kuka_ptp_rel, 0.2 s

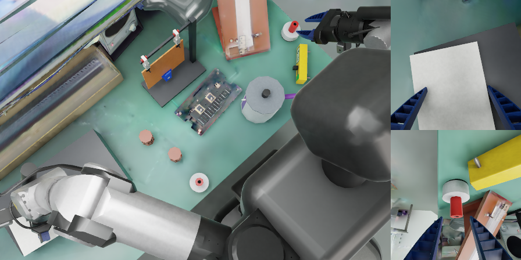R joints 27 -69 11 -104 -62 9 85, 307 -428 93, 64 13 -76, -19 98 0, 46. L joints 87 170 9 -62 145 20 16, 400 585 108, 10 46 -88, 94 -32 -7, 101. Camera 124 212 1202, 14 -13 -98, -67 -74 0

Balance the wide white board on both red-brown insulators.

L: PTP_REL {A1 -0.70, A2 -0.16, A3 -0.93, A4 -1.68, A5 -0.04, A6 -1.12, A7 -0.90}
L: GRIP(100.4)
